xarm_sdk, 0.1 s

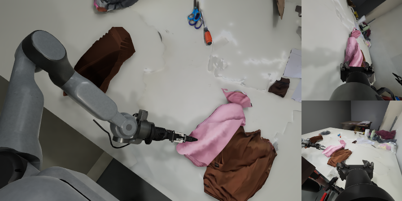R 297 -578 266, 70 39 -60, 48 -87 0, 89. L 409 -75 88, 49 -76 -43, -7 -52 85, 76. Camera 148 -59 985, 32 21 -92, 56 -83 0
right.set_servo_cartesian([296.8, -577.9, 265.9, 179.8, -53.5, 29.1])
right.set_gripper_position(850)
left.set_servo_cartesian([409.0, -75.1, 87.7, 116.8, -17.8, 23.8])
left.set_gripper_position(725)

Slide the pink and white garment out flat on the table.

left.set_servo_cartesian([413.4, -79.4, 87.6, 116.8, -17.9, 23.8])
left.set_gripper_position(733)
